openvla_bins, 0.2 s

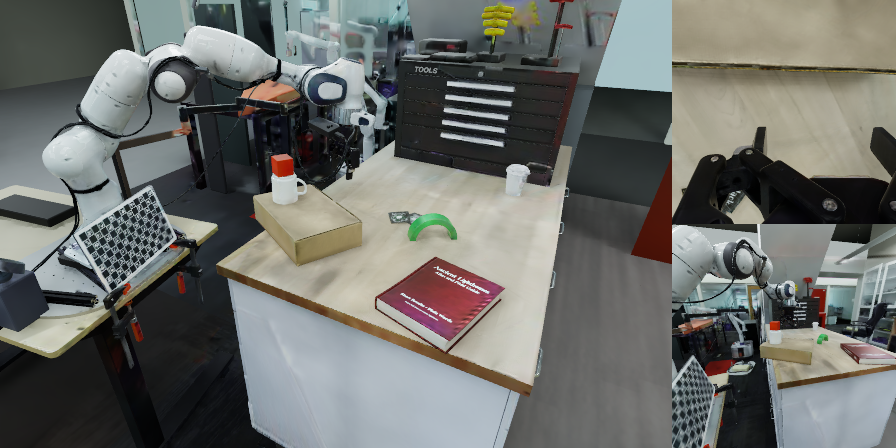R 16 -159 1307, -9 89 44, -53 -42 74, 88. Camera 642, -1 -87 -49

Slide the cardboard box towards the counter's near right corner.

done
